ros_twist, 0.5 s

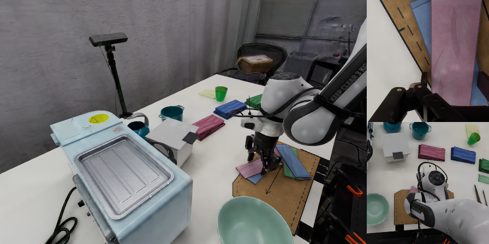R 450 45 17, 0 0 -100, -89 46 0, 68. Camera 347 580 523, 55 -63 -55, -76 -65 0

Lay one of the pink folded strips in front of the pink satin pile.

twist: {linear: {x: 0.004, y: -0.002, z: 0.002}, angular: {x: 0.00, y: -0.01, z: 0.00}}
gripper: {position: 0.029}
